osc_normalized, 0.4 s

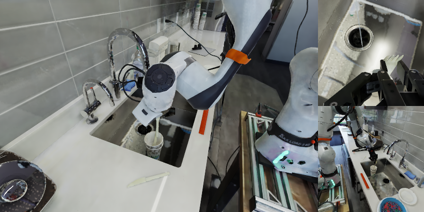R 483 75 246, 20 -53 -82, -93 -38 2, 23. Camera 302 552 685, 28 -75 -60, -92 -39 6

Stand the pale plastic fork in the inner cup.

[-0.027, 0.075, -0.252, 0.009, -0.007, -0.001, 1.00]
